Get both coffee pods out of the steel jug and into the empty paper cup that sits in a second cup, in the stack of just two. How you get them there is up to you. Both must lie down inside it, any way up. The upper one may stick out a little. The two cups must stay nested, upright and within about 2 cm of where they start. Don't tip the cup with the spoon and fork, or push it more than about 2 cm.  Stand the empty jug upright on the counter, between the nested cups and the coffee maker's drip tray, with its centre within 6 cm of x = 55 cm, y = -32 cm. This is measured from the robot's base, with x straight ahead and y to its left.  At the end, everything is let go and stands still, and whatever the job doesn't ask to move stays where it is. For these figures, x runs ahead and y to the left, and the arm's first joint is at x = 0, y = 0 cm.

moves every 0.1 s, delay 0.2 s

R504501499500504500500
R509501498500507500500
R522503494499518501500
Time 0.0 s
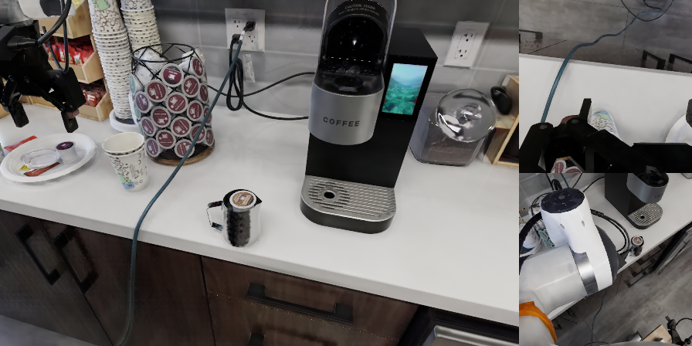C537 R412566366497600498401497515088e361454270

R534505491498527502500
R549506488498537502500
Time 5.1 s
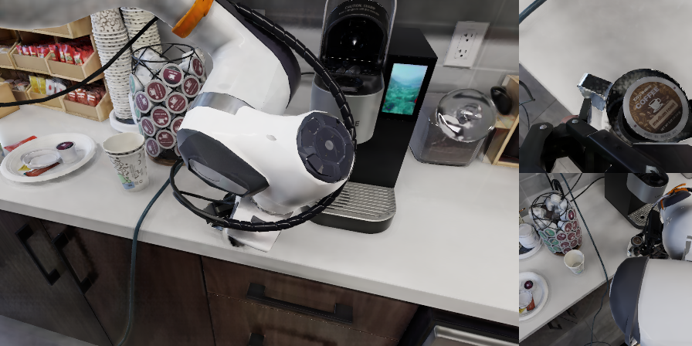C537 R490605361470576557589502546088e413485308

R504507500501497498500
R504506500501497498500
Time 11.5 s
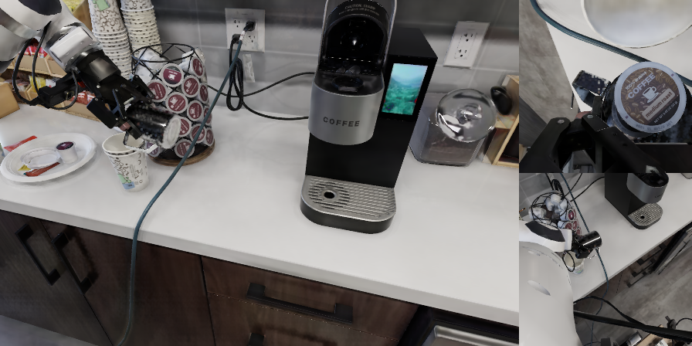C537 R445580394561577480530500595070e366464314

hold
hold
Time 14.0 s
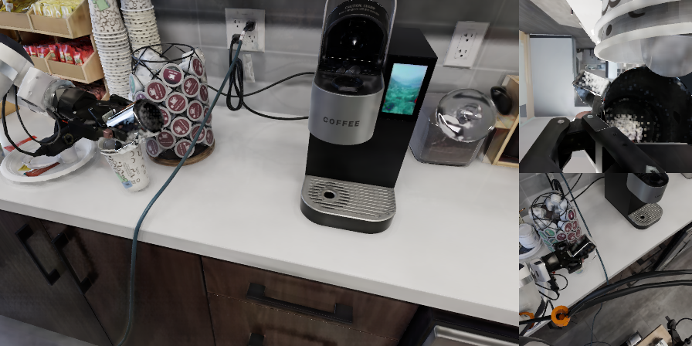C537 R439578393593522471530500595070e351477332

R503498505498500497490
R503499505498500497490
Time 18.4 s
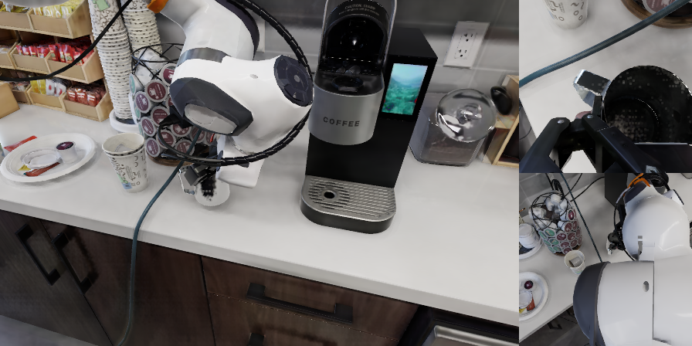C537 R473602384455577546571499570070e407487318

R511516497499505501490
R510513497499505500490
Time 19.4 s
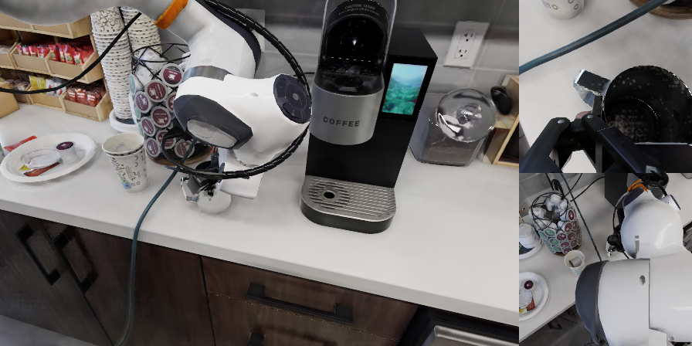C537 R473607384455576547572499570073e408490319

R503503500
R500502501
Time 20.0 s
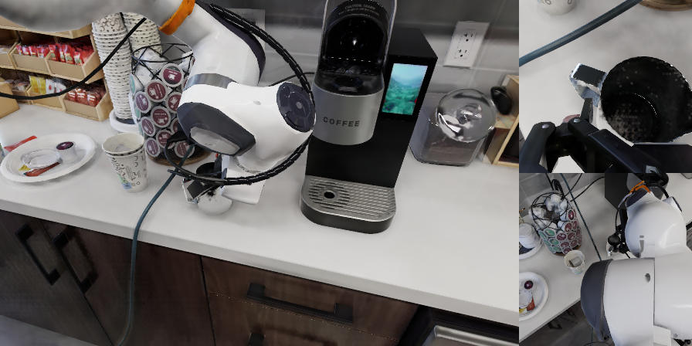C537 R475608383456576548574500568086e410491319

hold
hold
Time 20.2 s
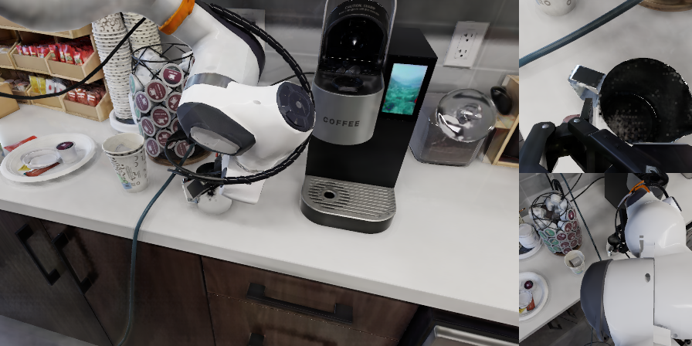C537 R475608384456576548574500567086e410491319

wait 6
R500501498
R500501498
R500500498
hold
R502496496
R504493494
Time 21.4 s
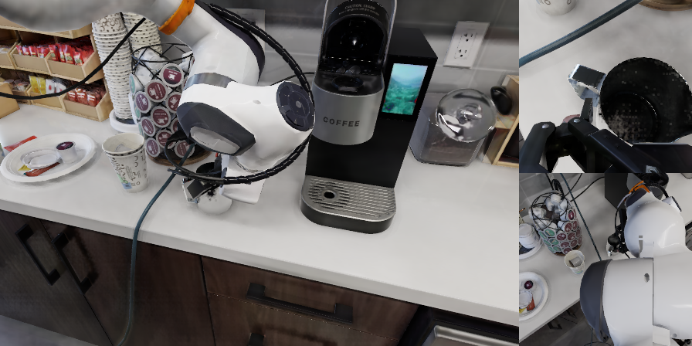C537 R475609383456576548574500567086e410491319

R509482488
R514471483
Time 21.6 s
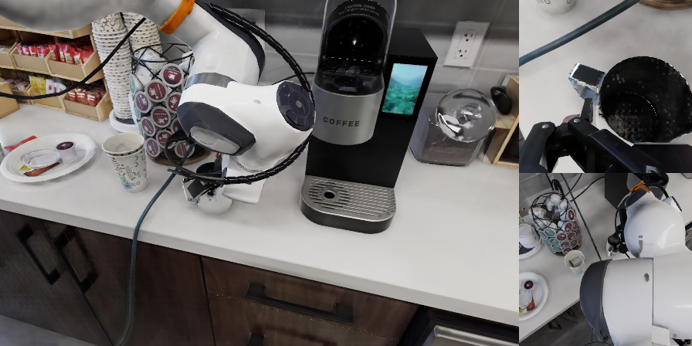C537 R475609383457577547574500567086e410491319

R518458477
R519448472
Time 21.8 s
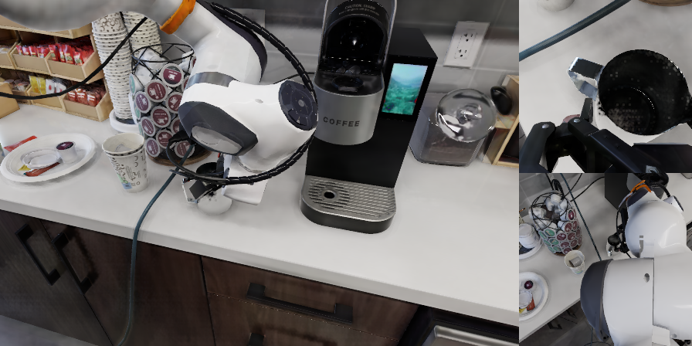C537 R477608382458577547574500567086e410490319

R516451474
R511459478
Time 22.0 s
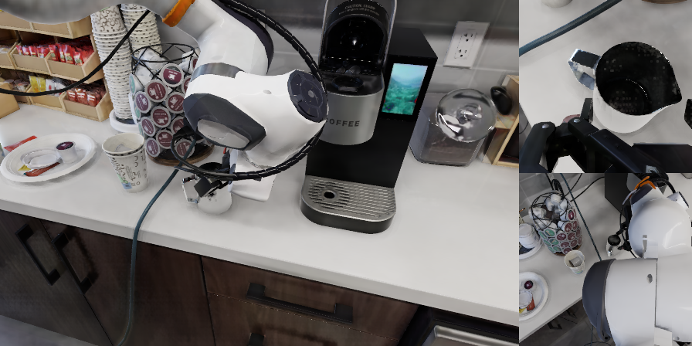C537 R481603379458578547574499567086e410489317

R504473486
R498485493
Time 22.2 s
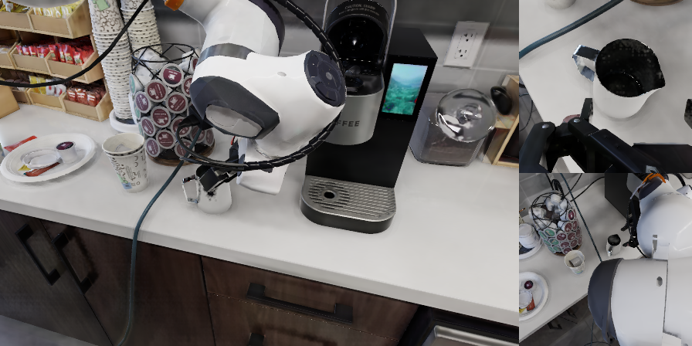C537 R484597375459578548574499567086e410487315

R494492497500499503500
R493494498499499503500
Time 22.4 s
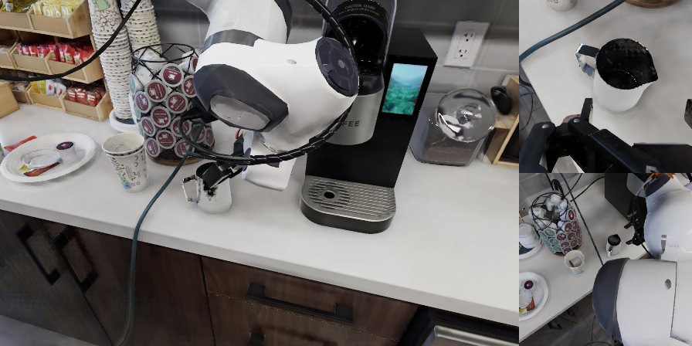C537 R486593373459577548575498567086e410486313

R494494498
R495494498
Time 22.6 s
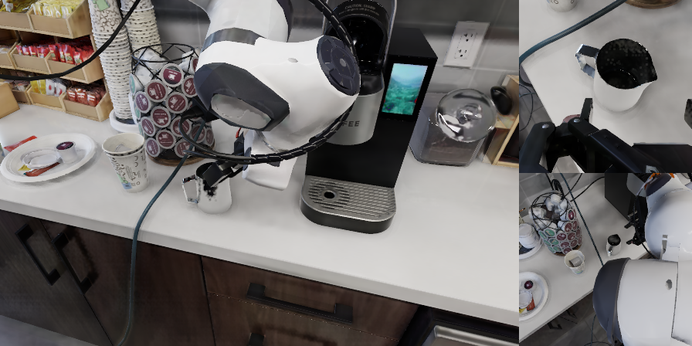C537 R486593373458577548575499567086e410486313

R497494499
R499495500
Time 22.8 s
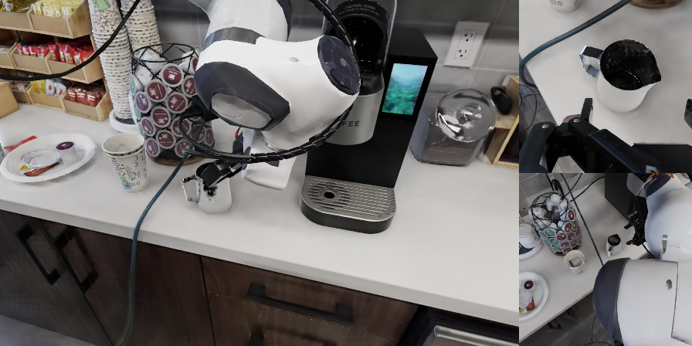C537 R485593373457577547574500567086e410486313

R500496500
R500498499
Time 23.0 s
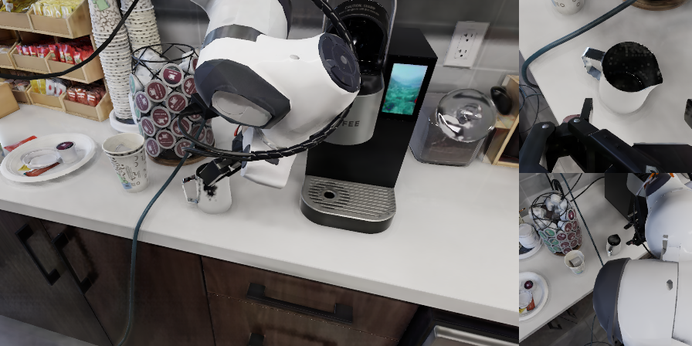C537 R485592373457577547574501567086e410486313

hold
hold
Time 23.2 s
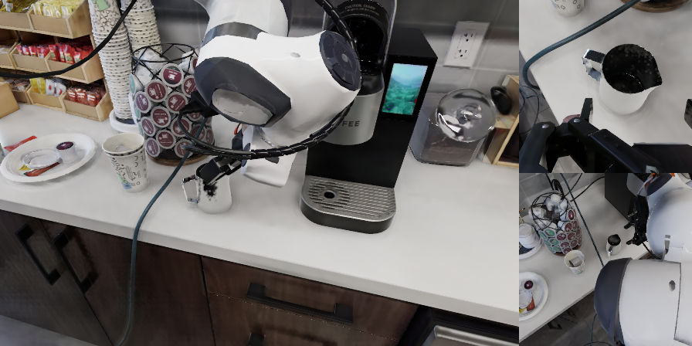C537 R485591373456577547574501567086e410486313

hold
hold
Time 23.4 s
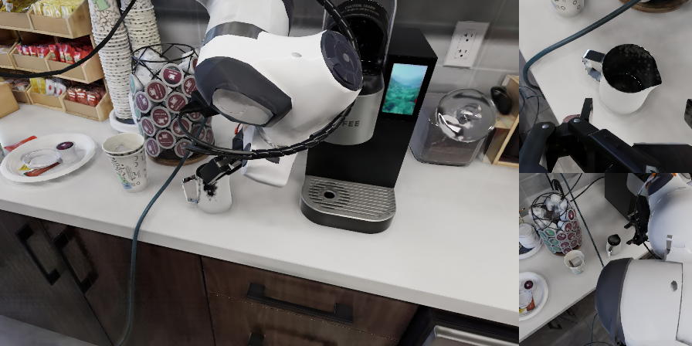C537 R485591372456577547574501567086e410486312

hold
hold
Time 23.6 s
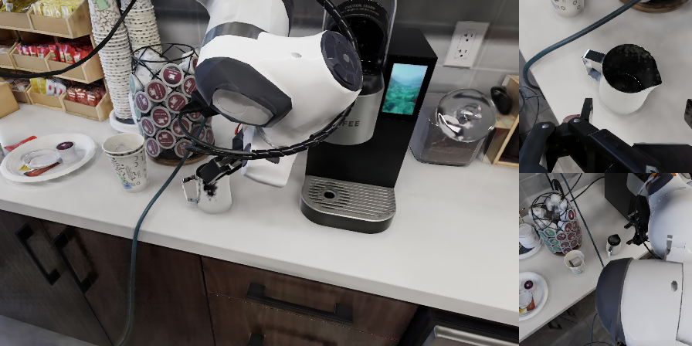C537 R485591373456577547574501567086e411486312

hold
hold
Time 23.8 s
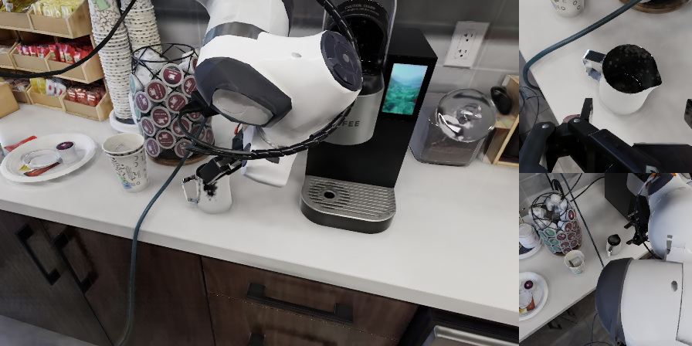C537 R485591373456577547574501567086e411486312

hold
hold
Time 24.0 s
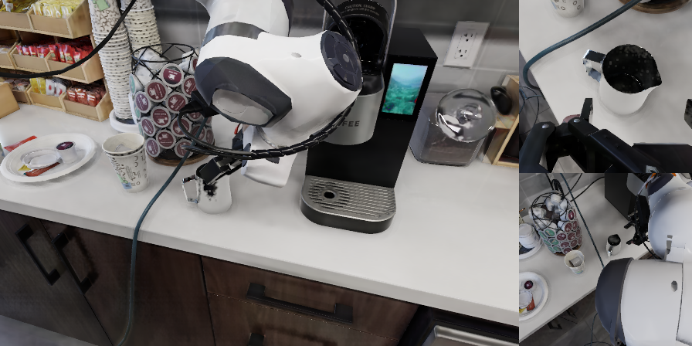C537 R485591373456577547574501567086e411486312

hold
hold
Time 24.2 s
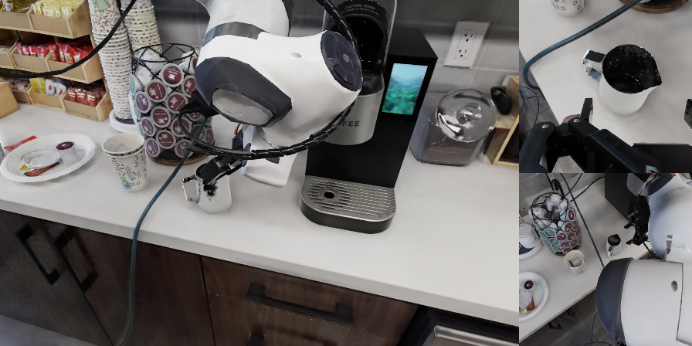C537 R485591373456577547574501567086e411486312

hold
hold
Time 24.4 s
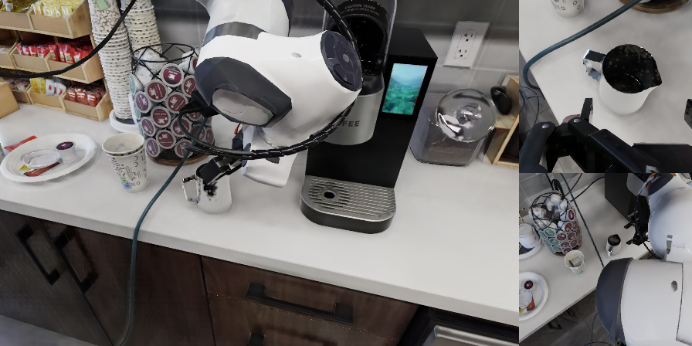C537 R485591373456577547574501567086e411486312

hold
hold
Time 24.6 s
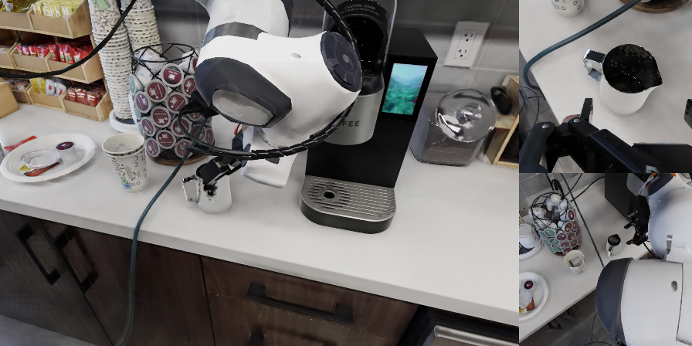C537 R485591373456576547574501567086e411486312

done
